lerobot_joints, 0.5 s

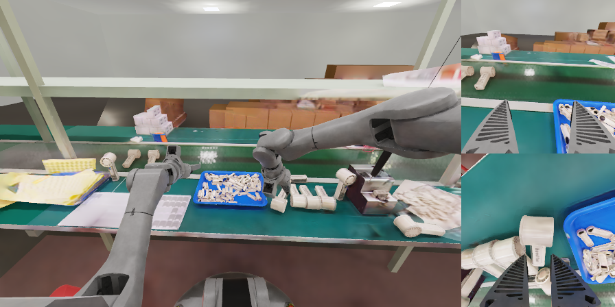R joints 8 -26 -120 -81 -26 -5 69, 412 -214 72, 41 -36 -84, 49 86 -13, 46. L joints 68 0 0 -101 -1 54 -1, 513 221 145, 90 -2 -44, -2 -100 2, 119. Base. Camera -241 26 605, 89 -2 -46, -2 -100 0
{"right_j1.pos": 8.2, "right_j2.pos": -26.4, "right_j3.pos": -119.7, "right_j4.pos": -81.3, "right_j5.pos": -26.3, "right_j6.pos": -5.0, "right_j7.pos": 68.7, "right_grip.pos": 38, "left_j1.pos": 67.8, "left_j2.pos": -0.2, "left_j3.pos": -0.1, "left_j4.pos": -101.4, "left_j5.pos": -0.9, "left_j6.pos": 54.1, "left_j7.pos": -0.6, "left_grip.pos": 99, "forward.pos": 0.0, "left.pos": 0.0, "turn_left.pos": 0.0}

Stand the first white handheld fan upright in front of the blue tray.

{"right_j1.pos": 5.2, "right_j2.pos": -21.6, "right_j3.pos": -124.0, "right_j4.pos": -70.2, "right_j5.pos": -24.6, "right_j6.pos": -1.9, "right_j7.pos": 61.8, "right_grip.pos": 39, "left_j1.pos": 67.8, "left_j2.pos": -0.2, "left_j3.pos": -0.1, "left_j4.pos": -101.4, "left_j5.pos": -0.9, "left_j6.pos": 54.1, "left_j7.pos": -0.6, "left_grip.pos": 99, "forward.pos": -0.2, "left.pos": -0.2, "turn_left.pos": 0.0}
